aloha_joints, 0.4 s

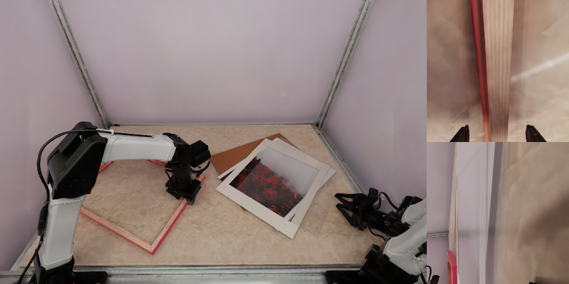R joints -47 90 10 21 -66 24, 244 -435 29, 81 48 -35, -22 -31 -92, 45. L joints -48 120 88 -58 -1 -23, 261 107 26, 0 0 -100, -43 -90 -1, 49. Camera -174 3 649, 77 0 -64, 0 -100 -1
[-0.846, 2.098, 1.538, -1.011, -0.010, -0.400, 0.54, -0.817, 1.569, 0.171, 0.365, -1.161, 0.415, 0.49]

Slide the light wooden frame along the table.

[-0.847, 2.101, 1.532, -1.015, -0.003, -0.386, 0.53, -0.820, 1.586, 0.166, 0.347, -1.147, 0.412, 0.49]
